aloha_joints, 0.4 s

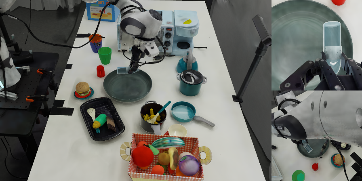R joints 10 46 -6 -85 10 113 0, 619 81 74, -33 7 -94, 2 100 6, 33. Camera 666 -1040 975, -1 73 -68, 100 2 1
[0.173, 0.808, -0.102, -1.485, 0.182, 1.968, 0.008, 0.37]

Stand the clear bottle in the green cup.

[-0.046, 0.390, 0.175, -2.113, 0.519, 2.416, -0.859, 0.00]
